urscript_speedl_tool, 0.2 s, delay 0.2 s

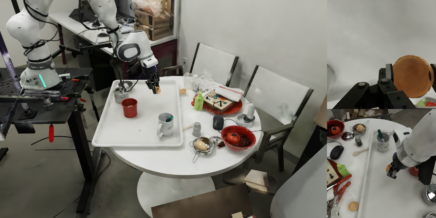R -39 699 1149, 27 96 -10, 33 1 94, 45. Camera 828, 0 59 81, 100 0 0

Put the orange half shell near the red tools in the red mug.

speedl(in_tool([0.088, -0.093, -0.048, 0.03, 0.05, 0.01]), a=5)
rq_move(242)
